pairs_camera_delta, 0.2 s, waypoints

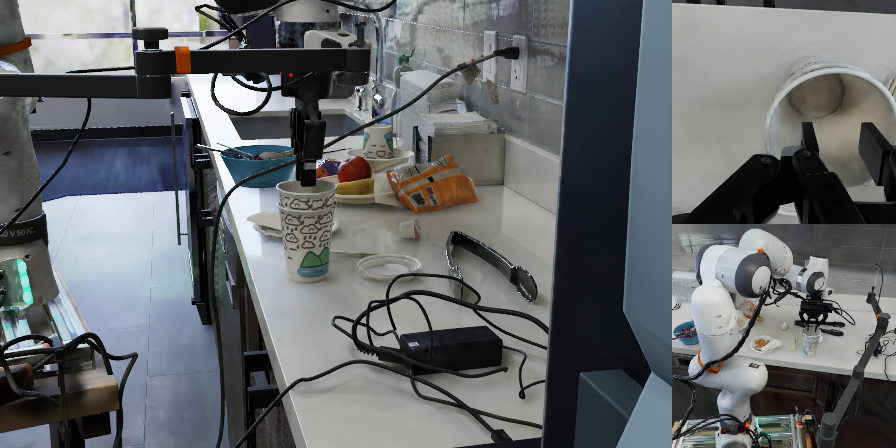R -43 -70 1269, -2 96 27, -23 -27 94, 34. Camera 424, -1 -96 -26

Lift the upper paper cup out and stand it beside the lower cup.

position x=+1 y=+10 z=+3 rotation rx=-0.8 ry=+0.2 rz=-1.9 grip=+1
